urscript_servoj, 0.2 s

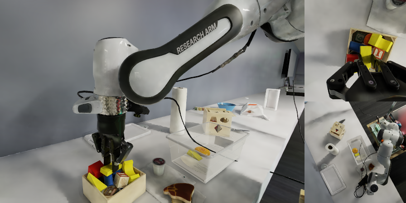R joints 25 21 18 -105 -13 128 -58, 501 415 91, 7 0 -100, -95 -30 -7, 28. Camera 135 594 359, 72 -67 -19, -67 -74 3
servoj([0.4286, 0.3607, 0.3090, -1.8346, -0.2317, 2.2345, -1.0089])
rq_move(173)

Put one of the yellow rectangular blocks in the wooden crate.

servoj([0.4286, 0.3607, 0.3089, -1.8353, -0.2332, 2.2359, -1.0057])
rq_move(255)
